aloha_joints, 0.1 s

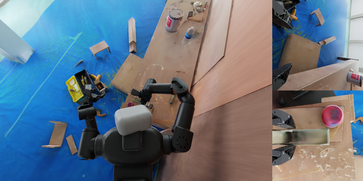R joints -89 -24 117 -95 -101 58 -16, 362 -95 70, 1 2 -100, 90 -44 0, 42. L joints 6 7 19 -117 -13 47 -44, 490 325 142, 79 -25 -56, -28 -96 2, 92. Camera 15 -19 1294, 37 0 -93, -2 -100 0
[0.109, 0.116, 0.340, -2.044, -0.225, 0.828, -0.764, 1.00, -1.558, -0.416, 2.036, -1.659, -1.764, 1.007, -0.288, 0.45]

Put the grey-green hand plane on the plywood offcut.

[0.109, 0.116, 0.340, -2.044, -0.225, 0.828, -0.764, 1.00, -1.559, -0.420, 2.038, -1.688, -1.821, 1.020, -0.350, 0.00]
